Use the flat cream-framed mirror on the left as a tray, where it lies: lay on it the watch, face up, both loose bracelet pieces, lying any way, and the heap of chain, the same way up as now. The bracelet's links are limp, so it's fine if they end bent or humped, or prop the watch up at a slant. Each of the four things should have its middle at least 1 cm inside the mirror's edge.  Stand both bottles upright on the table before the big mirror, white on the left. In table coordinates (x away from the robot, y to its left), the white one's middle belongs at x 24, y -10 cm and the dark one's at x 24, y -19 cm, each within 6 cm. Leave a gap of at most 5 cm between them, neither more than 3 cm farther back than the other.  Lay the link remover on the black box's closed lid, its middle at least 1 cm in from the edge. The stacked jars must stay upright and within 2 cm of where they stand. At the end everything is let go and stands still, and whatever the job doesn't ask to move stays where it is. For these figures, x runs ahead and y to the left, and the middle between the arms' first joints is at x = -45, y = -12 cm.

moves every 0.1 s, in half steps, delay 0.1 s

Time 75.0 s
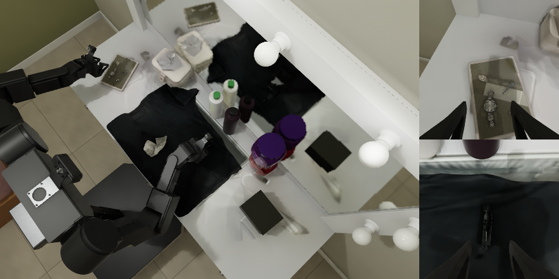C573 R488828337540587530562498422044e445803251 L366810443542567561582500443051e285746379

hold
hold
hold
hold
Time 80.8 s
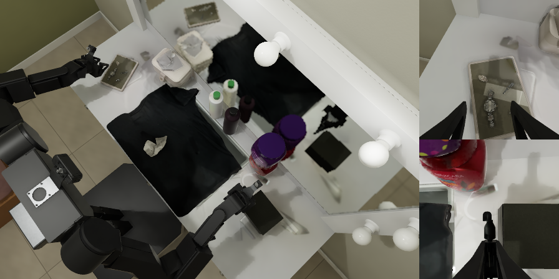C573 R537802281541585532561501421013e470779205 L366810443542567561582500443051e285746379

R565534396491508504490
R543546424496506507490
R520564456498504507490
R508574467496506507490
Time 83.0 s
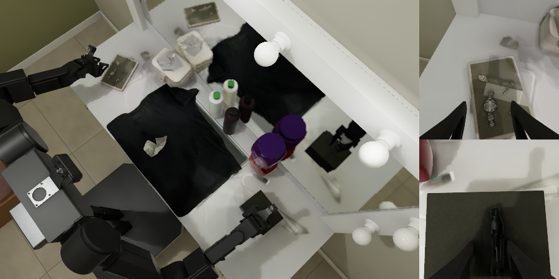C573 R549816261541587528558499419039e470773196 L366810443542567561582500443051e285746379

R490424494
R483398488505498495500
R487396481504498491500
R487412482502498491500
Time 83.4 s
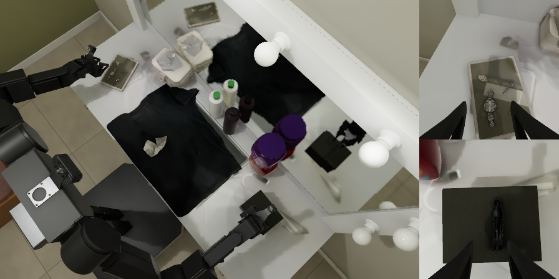C573 R546806259538588527558500418039e470772193 L366810443542567561582500443051e285746379

R489448497503498495500
R498470500503498495500
R500484500e504486491
R501484498
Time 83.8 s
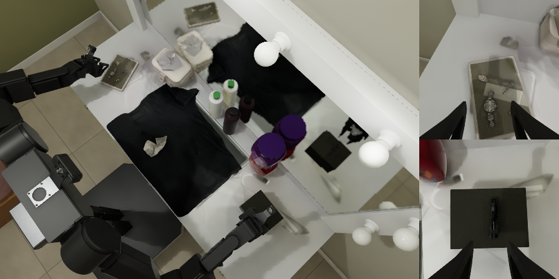C573 R544800259539587529558500419039e470769190 L366810443542567561582500443051e285746379

R501484496
R500486500
R500490502
R501492498
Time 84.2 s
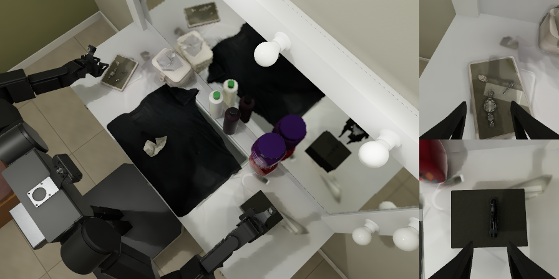C573 R544798258540587529558500419039e470768189 L366810443542567561582500443051e285746379

R500494498
hold
hold
hold
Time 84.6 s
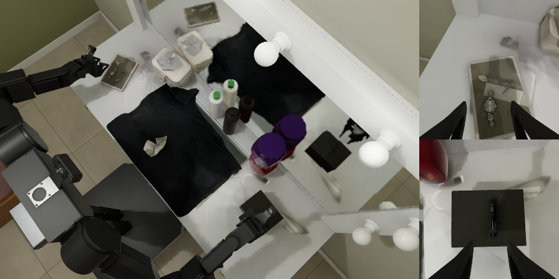C573 R544798258540587529558500419039e470768189 L366810443542567561582500443051e285746379

hold
hold
hold
hold
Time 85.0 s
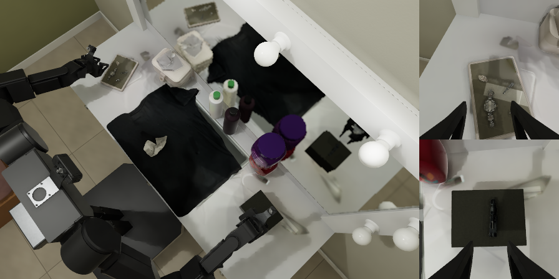C573 R544798258540587529558500419039e470768189 L366810443542567561582500443051e285746379

hold
hold
hold
hold
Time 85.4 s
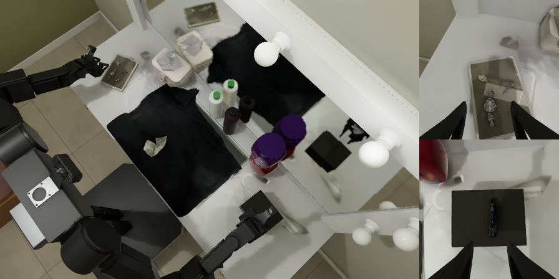C573 R544798258540587529558500419039e470768189 L366810443542567561582500443051e285746379

hold
hold
hold
hold
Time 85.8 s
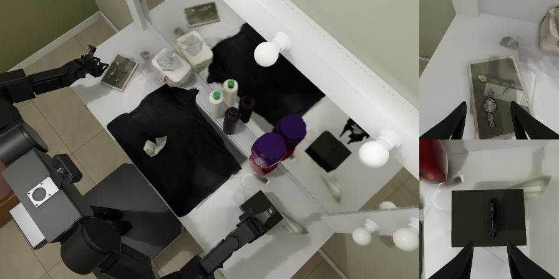C573 R544798258540587529558500419039e470768189 L366810443542567561582500443051e285746379

done
